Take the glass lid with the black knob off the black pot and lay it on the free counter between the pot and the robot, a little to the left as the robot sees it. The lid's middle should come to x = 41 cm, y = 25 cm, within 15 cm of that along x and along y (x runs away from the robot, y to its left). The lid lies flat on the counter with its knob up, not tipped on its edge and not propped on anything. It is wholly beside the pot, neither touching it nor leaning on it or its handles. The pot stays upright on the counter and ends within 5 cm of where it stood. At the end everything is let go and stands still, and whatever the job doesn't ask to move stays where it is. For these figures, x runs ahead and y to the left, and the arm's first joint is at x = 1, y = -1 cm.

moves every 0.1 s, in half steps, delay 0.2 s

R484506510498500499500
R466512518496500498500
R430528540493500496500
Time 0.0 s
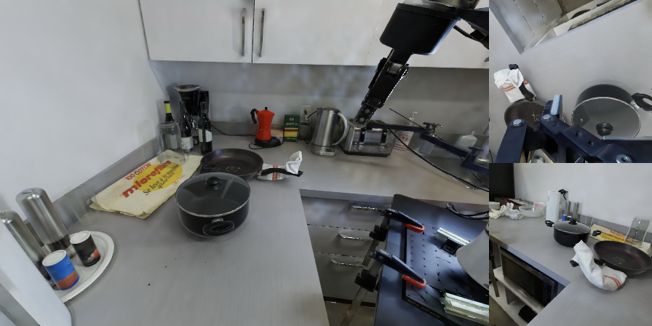C527 R560525346489595529445518418089e678448287

R397538559488500494500
R368552576484498492500
R352564585481498488500
R341576589480496487500
R338582589480496487500
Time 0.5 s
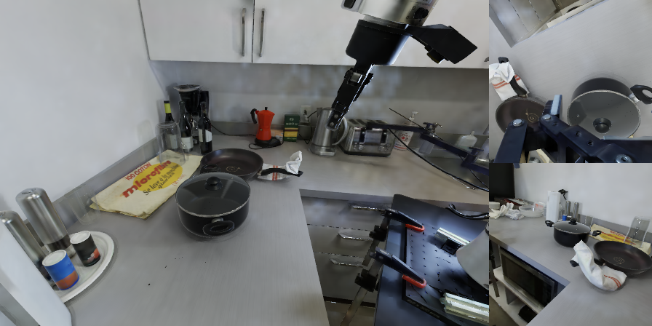C527 R548530352489596525445514418089e664440294

R337586587480496487500
R338588585481496488500
R339590583480496490500
R341594584482496491500
R344598583481498493500
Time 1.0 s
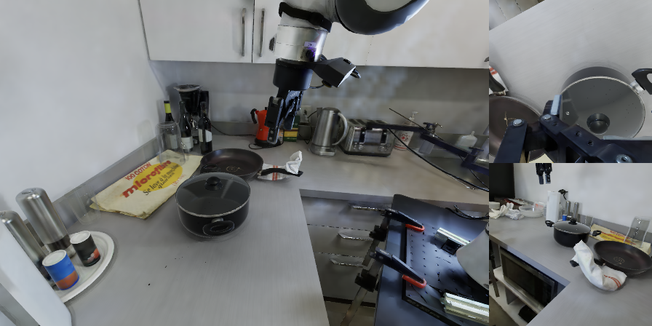C527 R526543365494599514447509416089e632432315

R350600584482498491500
R360600583485498490500
R370600581489498492500
R387590570493498492500
R403580560497496494500
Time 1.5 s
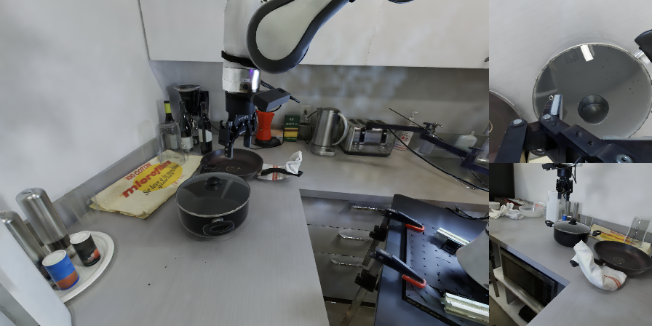C527 R499562379497600502447500415089e603445341

R424560546499496493500
R441542535501496494500
R462522525503496495500
R478506520505496496500
R490496515505496496500
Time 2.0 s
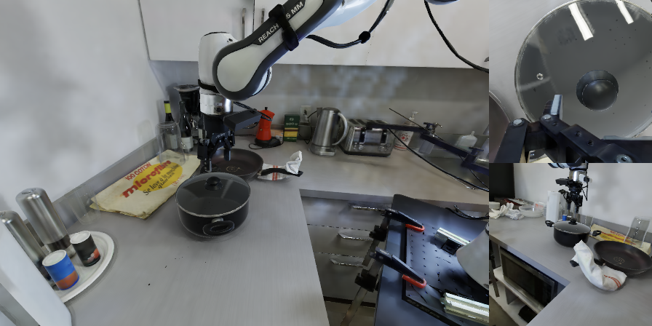C527 R485577386498600498447498415089e589460352

R497492514505498496500
R500492513503498495500
R501494512503498495500
R500496509
R499498506
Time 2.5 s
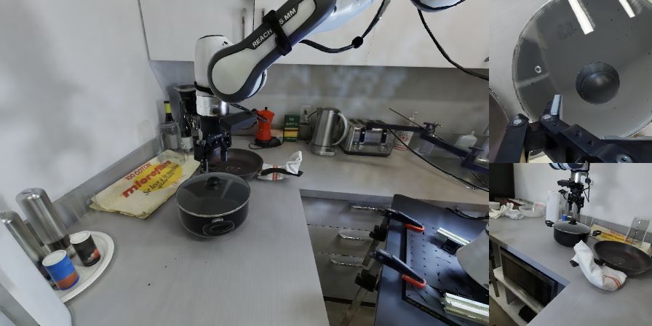C527 R483577388499600499447498415089e587462352

hold
hold
hold
hold
hold
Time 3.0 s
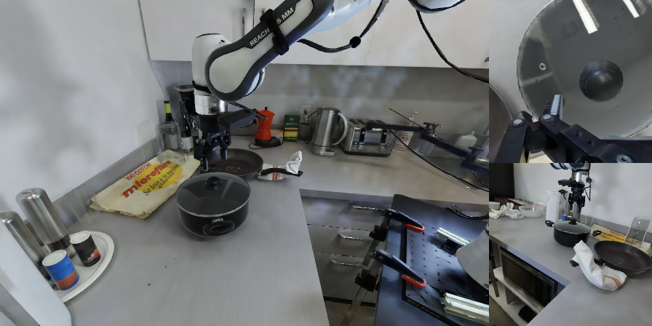C527 R482577389500600500448500415089e586463352

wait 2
R495514497
R491528495
R489546494
R490560497
R488560501
R487556504
R487542504
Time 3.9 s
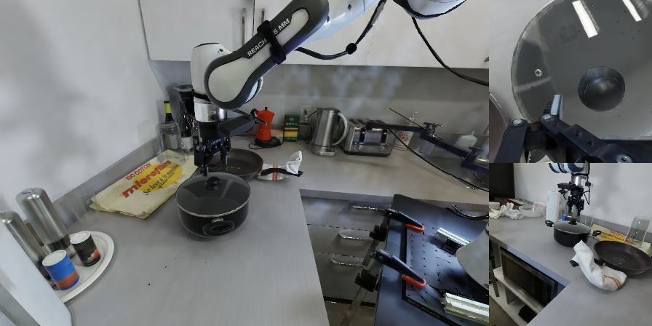C527 R483583388502600499449500414089e584465353

R487530504503502504500
R487516502503502504500
R487508502503502506500
R487504502503502506500
R489504503502504505500
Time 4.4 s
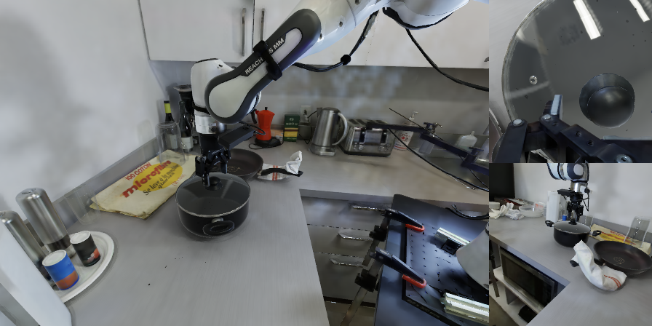C527 R483589388503600499449500414089e582469354

R492504503503504504460
R493504501503504504460
R491504500502504505460
R491504500502504505460
R493504501501504503460
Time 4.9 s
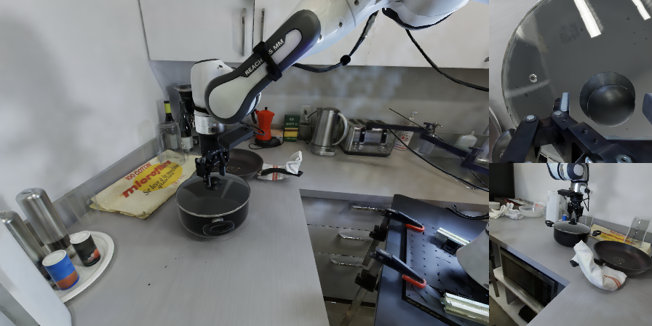C527 R482590388502600499450500414070e582469354

R498502499501502503460
R500502500502502501460
R500502500502502501460
R502502501500502500460
hold
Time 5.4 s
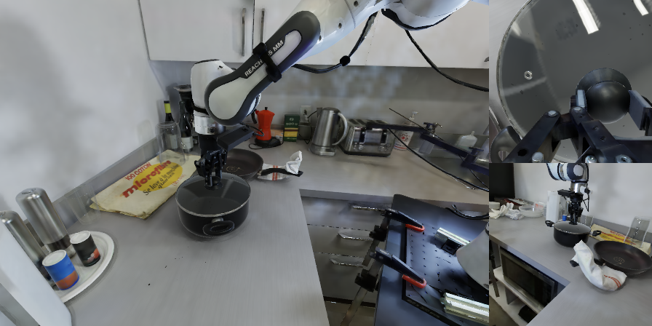C527 R481590388501600500449500414047e582470354

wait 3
R503490499
R503480499
R503454499
R503428499
R503414499
R504402497
R507416495
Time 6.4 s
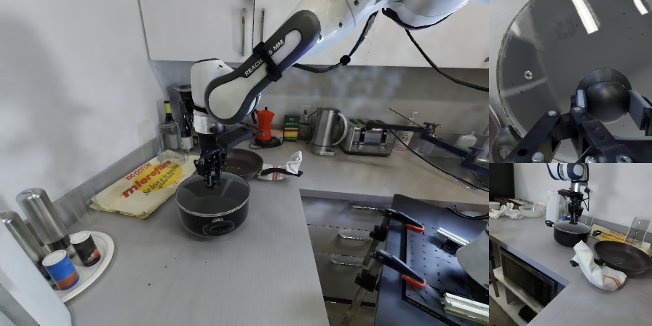C527 R481588389500600500448500415047e582469354

R509434491
R508452489
R509462487
R507464486
R507464486
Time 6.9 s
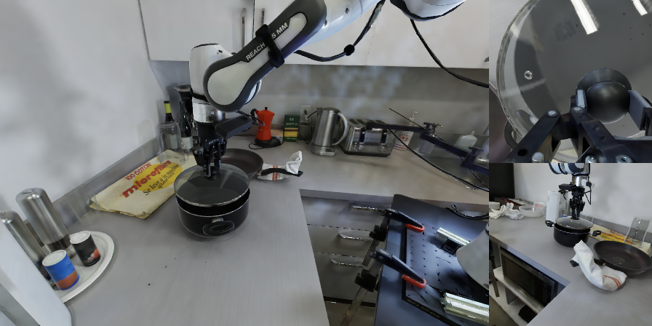C527 R480582390500600502448501415047e584466352

R505466487
R503472490
R503484495
R503496499
R504506502
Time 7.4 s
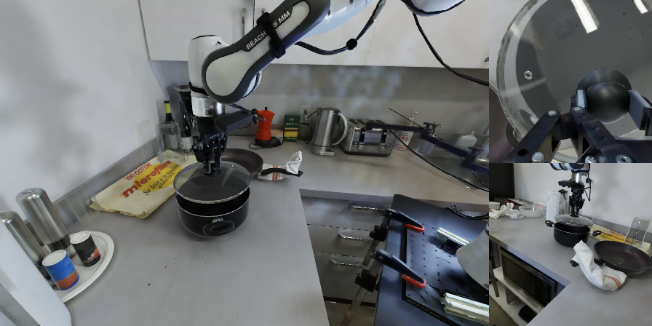C527 R481577388501600501447501415047e584464352

R502508501
R500508500
R496504498
R494502499
R493502501
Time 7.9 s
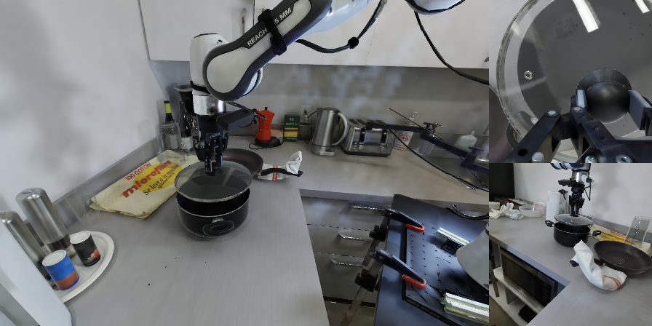C527 R482577388501600499448500414047e585463352

R495502502
R495502502
R495502502
R495502502
R495502502
R496502503
R496502503
R497502501
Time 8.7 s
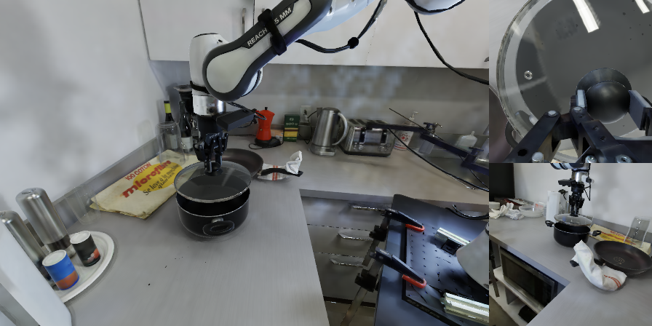C527 R482577388501600499448500414047e585463352

hold
R507502483
R517500464
R537498420
R557492381
R579482349
R593474334
R604470331505504498490
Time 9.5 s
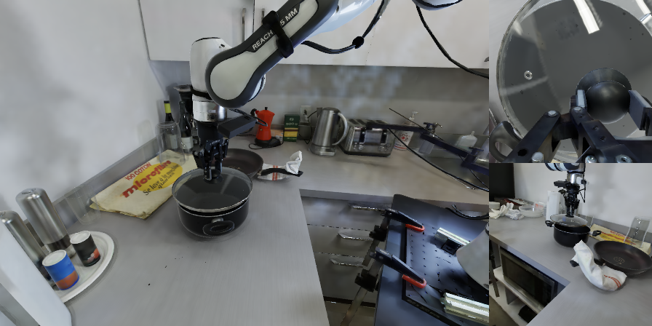C527 R482579381500600498449498414047e586462350

R611468335505504498490
R613470340505504498490
R611472344504504500490
R607474346504506500490
R604476349506506501490
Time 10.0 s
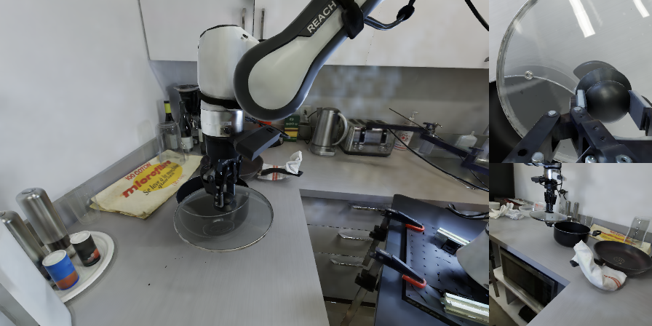C527 R495577346501600497450498413047e595448337

R597478361506506501490
R592482372506504501490
R580504395506504501490
R568524413505504503490
R551568441504504502490
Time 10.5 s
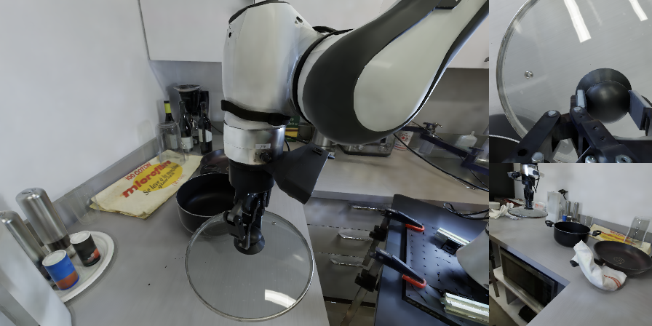C527 R510576317501600498450499413047e603441326

R537602463504504502490
R524628485
R513642498
R504636502
R499624502
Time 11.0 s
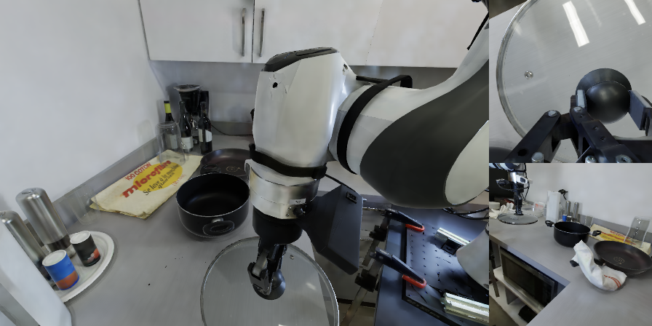C527 R518590307500600498449499414047e599443324

R491602500
R488584498
R488560498
R490544497
R492528498
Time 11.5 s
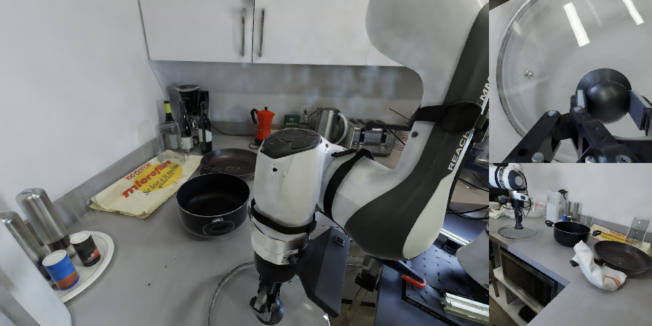C527 R519611307501600497448498414047e585454327

R494518499506500501490
R497510501
R499510502
R502510501
R502510501
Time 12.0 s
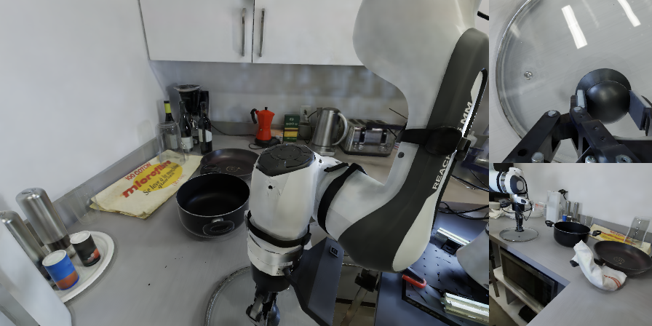C527 R518615307501600498448499415047e581457326

R502508501
R502508501
R502508501
R504508500
R504508500
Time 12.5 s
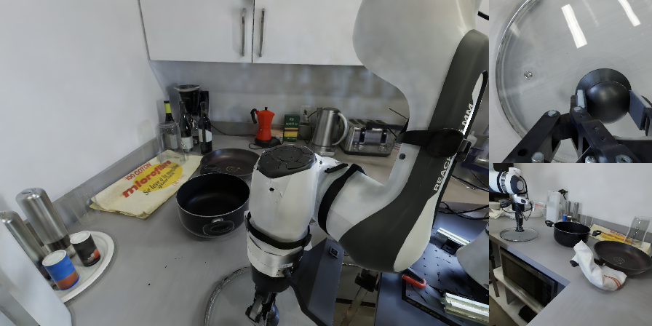C527 R517615307500600499448499414047e581457326

R506508501
R506508501
R504504500499500497520
R502500501499500497520
R502478501499500497540
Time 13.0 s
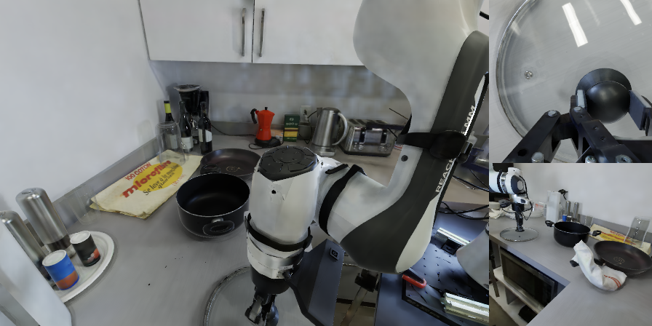C527 R517615307499600500448500414047e581457325

R504456502499500497534
R506414501499500497525
R511374501500500496516
R516356504500500496506
R525352504
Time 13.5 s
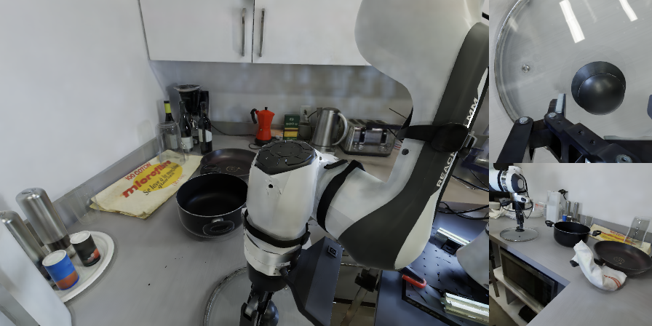C527 R515611306499600500448499415085e583455325

R535380507
R540408505498496495500
R542444506498496495500
R540468505498496495500
R537484503498496495500
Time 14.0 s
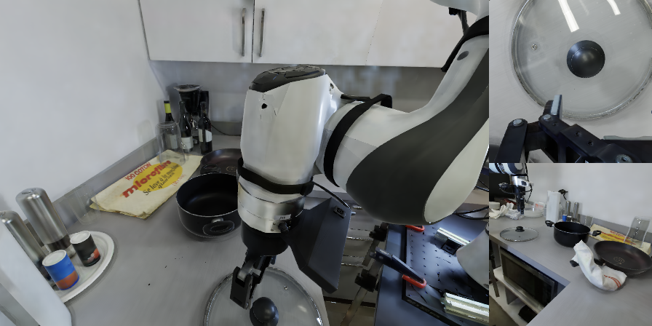C527 R513591306498600501447499415089e595445324

R533488501497496494500
R530488502497498494500
R529488501497498494500
R523488503
R517490502
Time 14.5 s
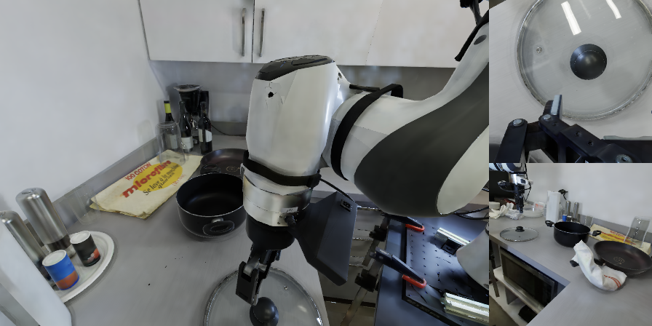C527 R515589307499600500447500415089e598443324

R509492500
R503496499
hold
hold
R498504499
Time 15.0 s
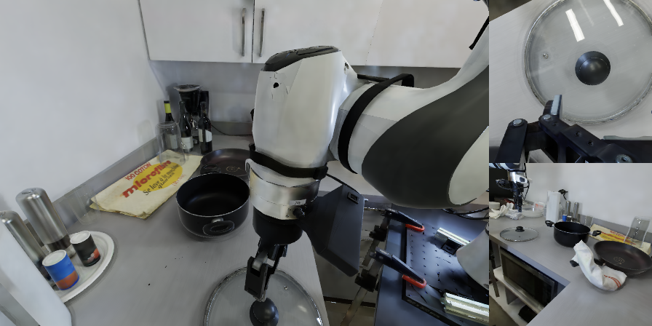C527 R518587307500600500448500414089e601442323

R498504499
R498504499
R498504499
R498504499
R498504499
R498504499
R496504498
R498504499
R496504500
R496502500
R496500500
R496500500
R496500500
R496500500
R496500500
R496500500
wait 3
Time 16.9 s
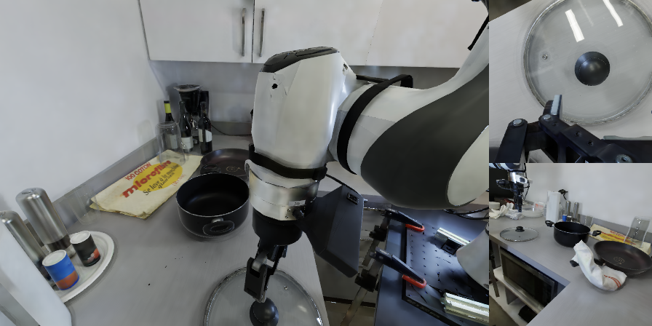C527 R518587307501600500448500414089e600442324

hold
hold
hold
hold
hold
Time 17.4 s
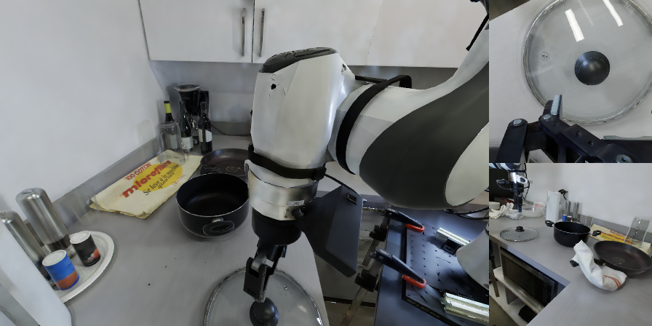C527 R517588307501600500448500415089e600442324

done
